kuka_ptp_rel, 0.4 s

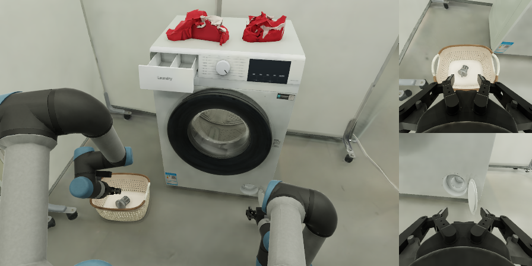R joints -190 21 72 -244 -75 -8, 657 -166 88, 88 11 -46, 13 -99 0, 85. L joints -159 -29 92 -7 99 -167, 525 556 258, 57 5 -82, 9 -100 0, 60. Camera -126 26 1218, 76 12 -64, 15 -99 0

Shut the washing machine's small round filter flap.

R: PTP_REL {A1 3.08, A2 0.07, A3 -0.68, A4 0.28, A5 -2.72, A6 1.49}
R: GRIP(85.0)
L: GRIP(60.0)
